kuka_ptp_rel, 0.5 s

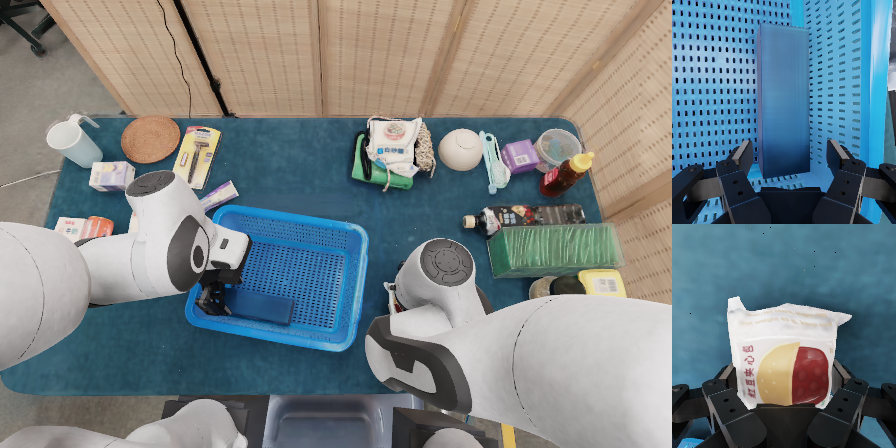R joints 14 1 6 -169 -1 169 58, 306 -136 49, 0 0 -100, -99 -16 0, 76. L joints -6 -5 7 -163 -13 140 60, 278 232 76, -30 -16 -94, -95 7 29, 66. Camera 163 -5 839, 36 4 -93, 11 -99 0

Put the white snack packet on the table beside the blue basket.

R: PTP_REL {A1 2.18, A2 9.42, A3 -3.62, A4 1.92, A5 -9.66, A6 7.48, A7 8.17}
R: GRIP(76.0)
L: PTP_REL {A1 -0.84, A2 6.29, A3 -0.24, A4 0.92, A5 -2.34, A6 4.10, A7 1.82}
L: GRIP(66.0)
